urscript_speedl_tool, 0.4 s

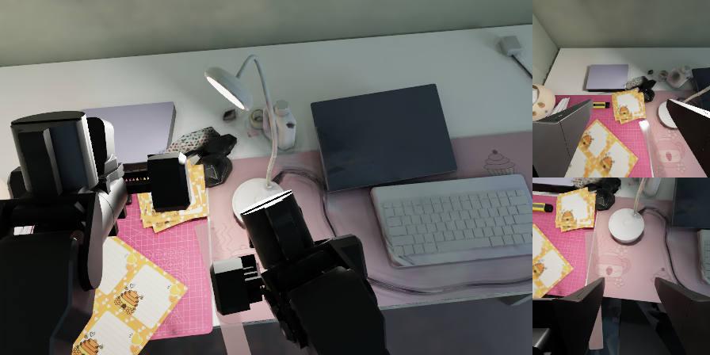R 20 616 201, -11 87 47, 98 1 21, 59. L -184 500 285, -7 66 75, 100 -1 10, 86. Camera 773, 0 88 48, 100 0 0

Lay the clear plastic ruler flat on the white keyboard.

speedl(in_tool([-0.165, -0.135, 0.097, 0.02, -0.79, -0.16]), a=5) # right
rq_move(78) # right
speedl(in_tool([0.000, 0.000, 0.000, 0.00, 0.00, 0.00]), a=5) # left
rq_move(0) # left
